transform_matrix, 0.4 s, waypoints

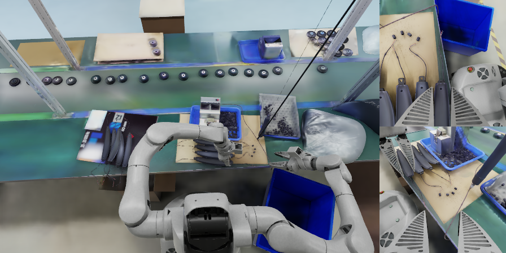R 364 -428 100, 40 49 -78, 77 -64 0, 69. L 382 -182 49, -5 -25 -97, -99 17 1, 35. Camera -95 39 1341, 49 0 -87, -4 -100 -2
right matrix: 0.499 0.766 0.404 0.364 0.593 -0.642 0.485 -0.428 0.632 -0.003 -0.775 0.100; gripper: 0.069
left matrix: -0.159 -0.986 -0.049 0.382 -0.953 0.166 -0.253 -0.182 0.257 0.007 -0.966 0.049; gripper: 0.035

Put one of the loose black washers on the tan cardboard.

right matrix: 0.499 0.766 0.404 0.364 0.592 -0.643 0.486 -0.428 0.632 -0.003 -0.775 0.100; gripper: 0.070
left matrix: 0.074 -0.997 0.022 0.412 -0.972 -0.077 -0.224 -0.164 0.225 -0.005 -0.974 0.079
